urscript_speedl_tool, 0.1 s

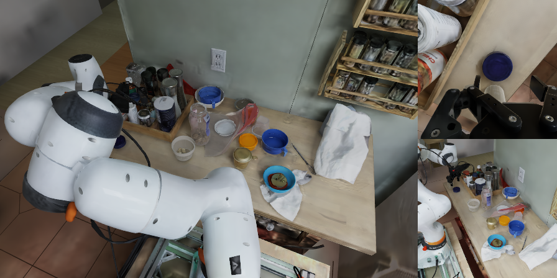R -389 775 679, 0 100 0, 17 0 -98, 80. Camera 854, 0 77 64, 100 0 0

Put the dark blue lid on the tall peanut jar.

speedl(in_tool([0.003, -0.024, 0.070, 0.00, 0.00, 0.00]), a=5)
rq_move(22)
